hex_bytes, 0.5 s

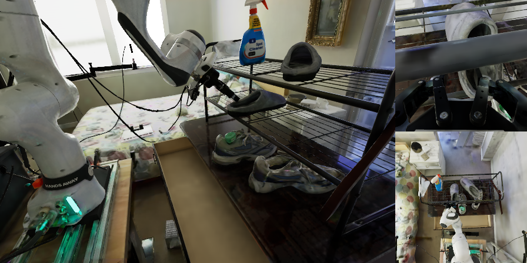R 134 235 784, 73 68 10, 14 0 -99, 49. Camera 444, -4 44 90, 100 9 0

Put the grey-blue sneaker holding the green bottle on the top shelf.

5BDA397C478A64685D000
